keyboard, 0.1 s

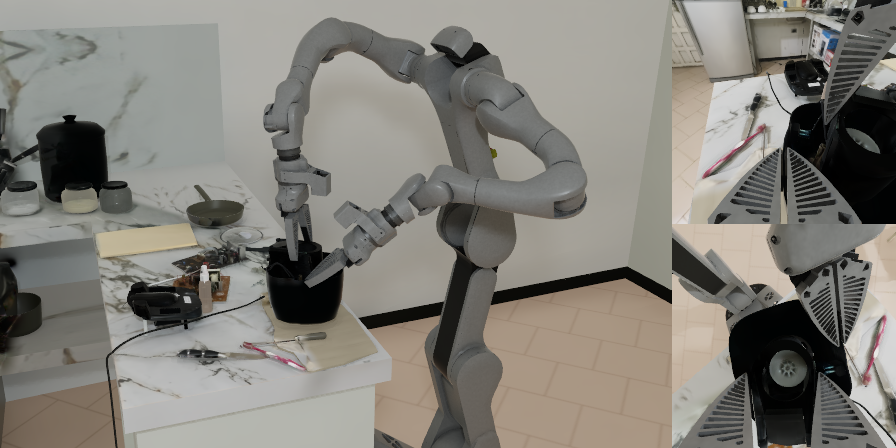R -88 697 1737, 9 99 4, -34 7 -94, 86. L -60 743 1638, -76 64 -5, -7 0 100, 4. Camera 887, 0 34 94, 100 0 0

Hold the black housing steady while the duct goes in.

R> f2 x40 L> x4
